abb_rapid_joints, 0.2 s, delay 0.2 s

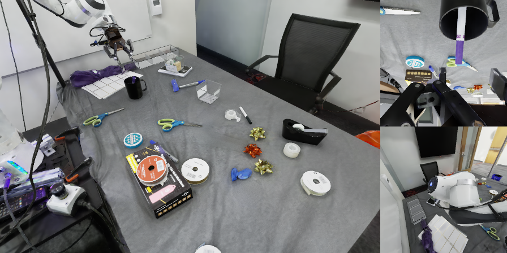R joints 57 40 -22 -88 -20 97 133, 533 261 204, -1 -68 -73, 100 -1 0, 60. Camera 256 -730 615, 40 63 -67, 82 -58 -5
MoveAbsJ [56.5,39.6,-21.9,-87.6,-20.2,96.8,132.8], vmax, fine, tool0;
g_MoveTo 59.7;

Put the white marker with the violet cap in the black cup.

Stop;
